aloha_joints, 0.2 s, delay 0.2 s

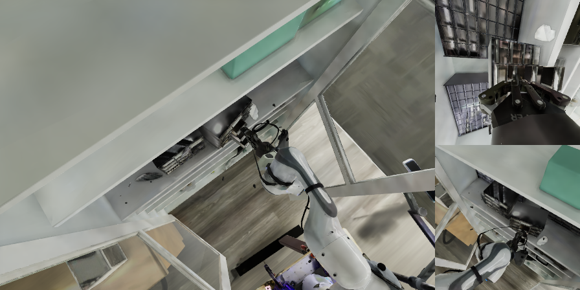R joints -4 21 1 -95 130 170 132, 809 -72 135, 94 8 -34, -33 -10 -94, 8. Camera 608 194 1124, 21 -13 -97, -54 -84 0
[-0.070, 0.358, 0.019, -1.664, 2.271, 2.959, 2.308, 0.09]

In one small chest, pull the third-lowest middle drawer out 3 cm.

[-0.070, 0.367, 0.022, -1.654, 2.267, 2.960, 2.308, 0.00]
